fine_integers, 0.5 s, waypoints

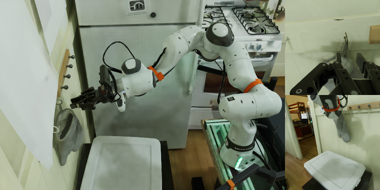R 724 -49 681, 97 10 -24, 7 -99 -14, 36. Camera 508 821 1460, -6 -76 -65, -100 8 0
72388,-4874,68112,-23596,472,-18423,3555

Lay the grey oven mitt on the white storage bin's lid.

77839,-4779,66858,-23568,669,-18556,3590
